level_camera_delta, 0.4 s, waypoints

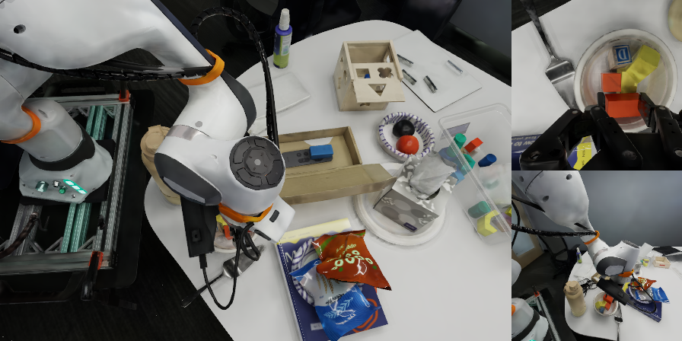R -49 688 221, -15 98 10, -20 -13 97, 42. Camera 804, 0 89 45, 100 0 0

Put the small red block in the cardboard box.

R493572506502502496501
